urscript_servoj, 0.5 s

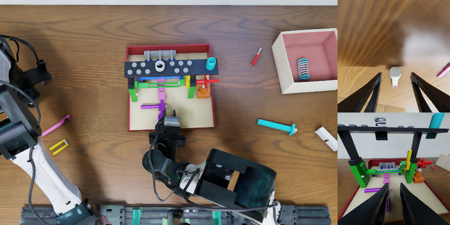R joints 68 115 36 61 71 18, 290 21 104, 99 -8 -11, -8 -100 1, 24. L joints 28 132 106 -66 -8 78, 368 484 33, -10 11 -99, -75 -66 0, 58. Camera 24 27 900, 32 0 -95, 0 -100 0
servoj([1.1803, 2.0095, 0.6301, 1.0659, 1.2344, 0.3131]) # right
rq_move(189) # right
servoj([0.4920, 2.3112, 1.8555, -1.1456, -0.1348, 1.3638]) # left
rq_move(94) # left

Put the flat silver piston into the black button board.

servoj([0.4955, 2.3188, 1.8196, -1.1004, -0.1337, 1.3710]) # left
rq_move(92) # left
